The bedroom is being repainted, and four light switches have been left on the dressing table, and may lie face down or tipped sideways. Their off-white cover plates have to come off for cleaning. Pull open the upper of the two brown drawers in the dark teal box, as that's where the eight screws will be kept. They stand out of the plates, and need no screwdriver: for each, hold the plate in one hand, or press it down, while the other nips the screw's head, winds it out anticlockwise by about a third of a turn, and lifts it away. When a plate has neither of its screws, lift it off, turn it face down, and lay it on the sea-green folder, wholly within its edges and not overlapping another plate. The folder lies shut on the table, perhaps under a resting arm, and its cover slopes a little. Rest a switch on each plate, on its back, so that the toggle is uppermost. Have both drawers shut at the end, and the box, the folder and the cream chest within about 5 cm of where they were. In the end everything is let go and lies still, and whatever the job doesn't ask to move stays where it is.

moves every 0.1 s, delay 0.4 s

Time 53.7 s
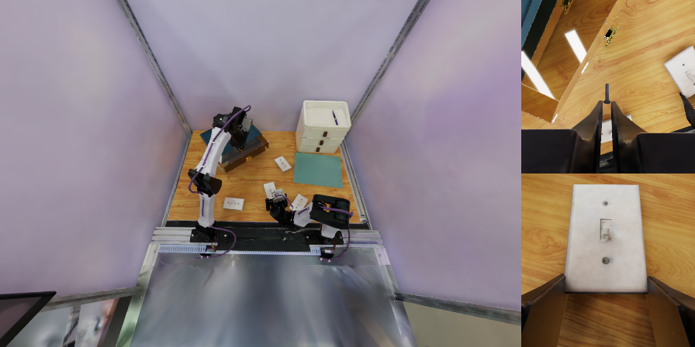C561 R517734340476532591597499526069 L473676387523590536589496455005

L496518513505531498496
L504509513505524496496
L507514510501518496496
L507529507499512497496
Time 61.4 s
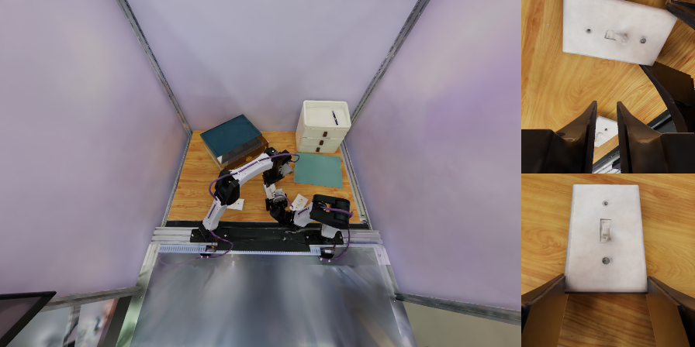C561 R517734340476532591597499526069 L510715349505600500545497411016

L505516493501498504500
L504515495501498504500
L504513495501499504500
L504514493500499504500
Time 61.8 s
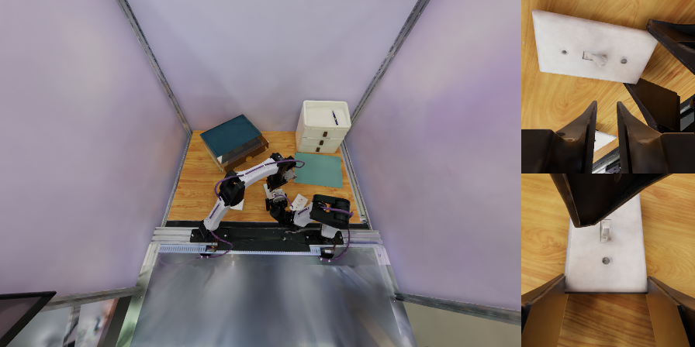C561 R517734340476532591597499526069 L514721345502600498544497410016

L504514492500499504500
L505513492500500504500
L503511494500499503500
L501509496500499503500
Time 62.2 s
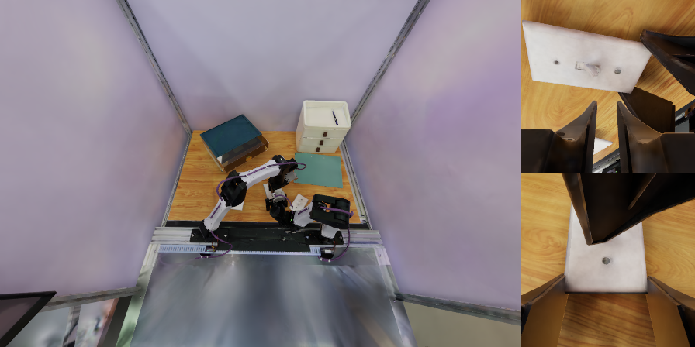C561 R517734340476532591597499526069 L516724344502600498545498411016

L500507497501499503500
L499506498501499503500
L498506497501499503500
L498506497500499503500
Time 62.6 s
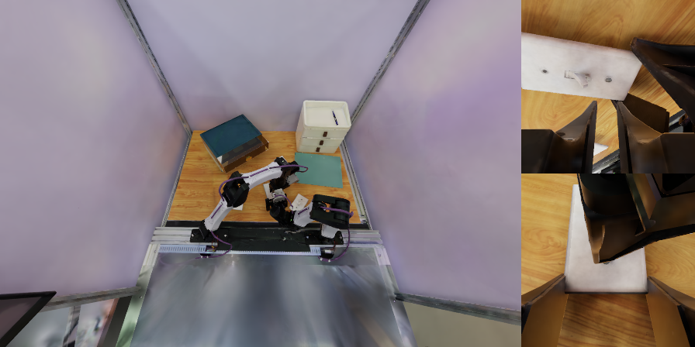C561 R517734340476532591597499526069 L517726343501600498545498411016

L497506497500500503500
L497505498500500503500
L497503499
L498501500
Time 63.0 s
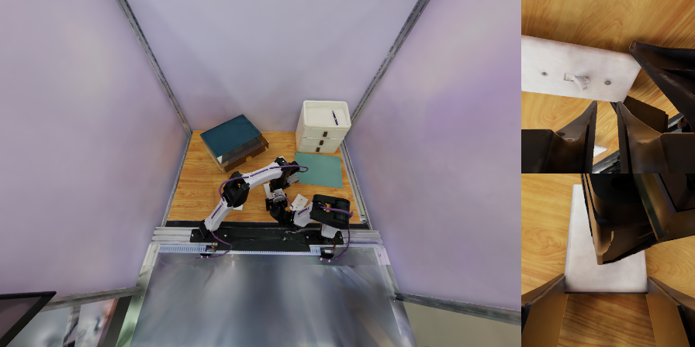C561 R517734340476532591597499526069 L518726342501600498545498411016

hold
hold
hold
hold
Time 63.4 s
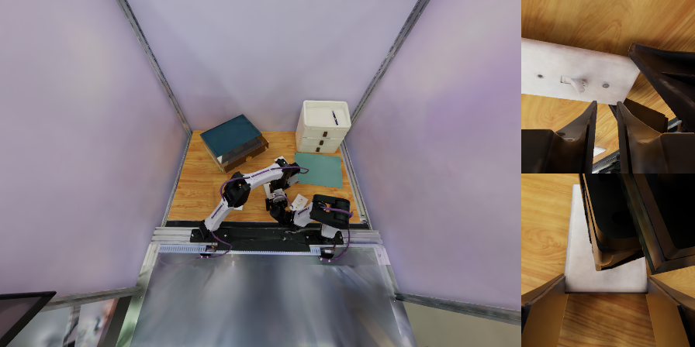C561 R517734340476532591597499526069 L518728342499600498546499411016

L499503500
L499507501
L499508501
L498510501
L501509503
L502508503
L503505504
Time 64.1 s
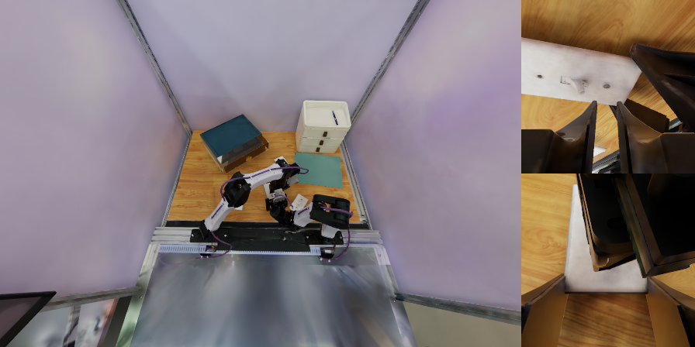C561 R517734340476532591597499526069 L517729342497600498546499411016

L502504504
L502503503
L501503503
L502502503
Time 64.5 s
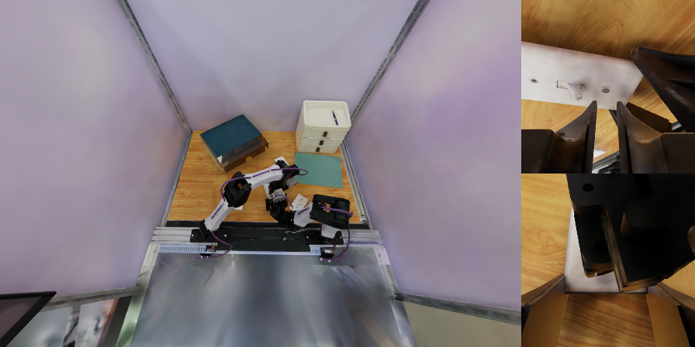C561 R517734340476532591597499526069 L516731341497600497546499411016

L502503503
L502503502
L501505500
L500506500
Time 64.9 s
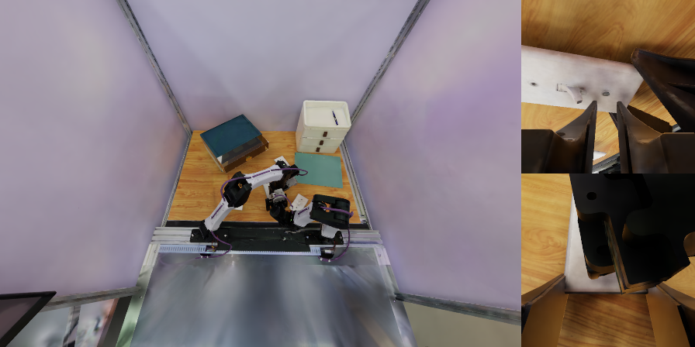C561 R517734340476532591597499526069 L516731341497600498546499411016

L500505500
L500503500
L500503500
L500503500
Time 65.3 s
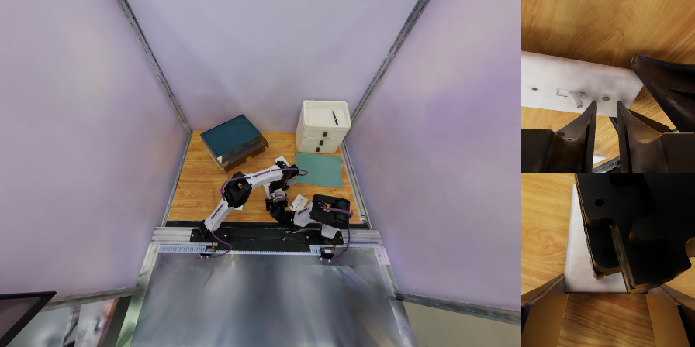C561 R517734340476533591596499526069 L517732342498600498546499411016

L500503500
L500503500
L500503500
L500503500
L500503500
L500503500
L500503500
L500503500
L500503500
L500503500500500500485
L500503500500500500485
L499503501500500500491
L500503500
L500503500
